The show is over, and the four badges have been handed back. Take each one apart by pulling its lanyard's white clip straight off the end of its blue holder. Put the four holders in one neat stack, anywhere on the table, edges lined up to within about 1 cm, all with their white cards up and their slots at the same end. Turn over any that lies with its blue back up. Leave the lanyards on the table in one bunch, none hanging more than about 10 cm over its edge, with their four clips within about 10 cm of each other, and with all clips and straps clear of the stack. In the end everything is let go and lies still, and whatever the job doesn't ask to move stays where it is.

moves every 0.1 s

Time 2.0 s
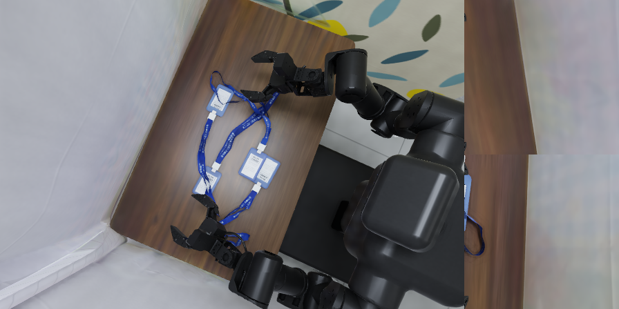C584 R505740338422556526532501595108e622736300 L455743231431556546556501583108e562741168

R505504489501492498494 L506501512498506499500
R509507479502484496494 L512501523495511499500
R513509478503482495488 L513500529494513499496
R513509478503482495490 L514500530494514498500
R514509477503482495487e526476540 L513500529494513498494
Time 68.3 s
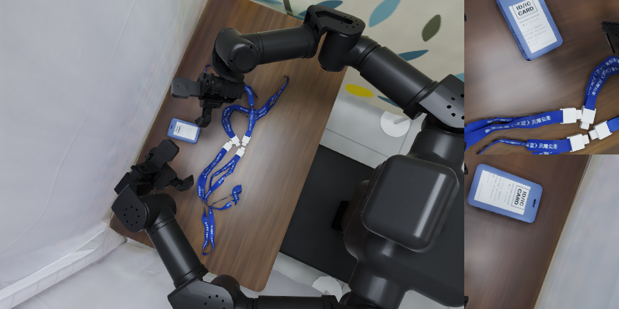C584 R468748314463593502501498600109e565682333 L455749266523594524572500431108e492677185

R500500498
hold
hold
hold
hold
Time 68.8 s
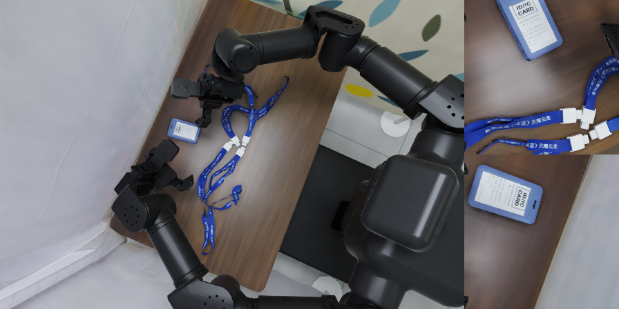C584 R468748314463593502501498600109e564682333 L455749266523594524572500431108e492677185

hold
hold
hold
hold
hold
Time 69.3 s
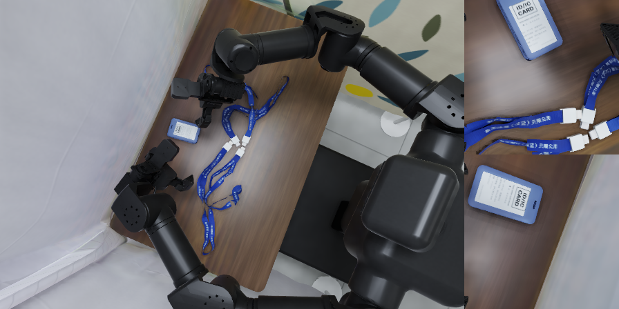C584 R468748314463593502500498600109e564682333 L455749266523594524572500431108e492677185

hold
hold
hold
hold
hold
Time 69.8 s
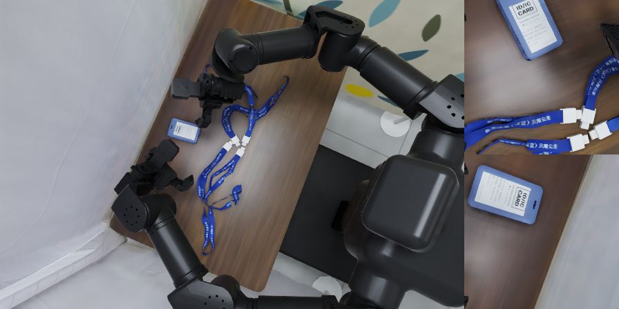C584 R468748314463593502500498600109e564682333 L455749266523594524572500431108e492677185

done
